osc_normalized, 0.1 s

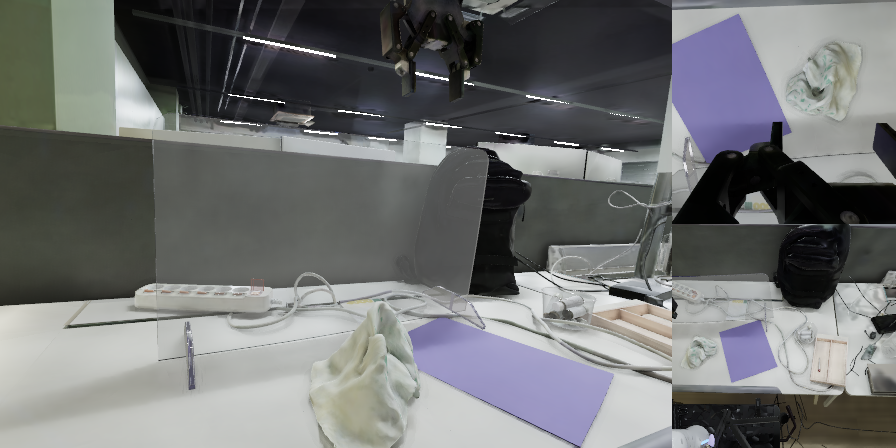R 415 34 429, -8 -4 -100, 5 100 -4, 70. Camera 47 317 297, 92 -39 -10, -38 -92 5

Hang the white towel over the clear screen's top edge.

[0.022, 0.015, -0.090, -0.007, -0.029, -0.113, -0.59]
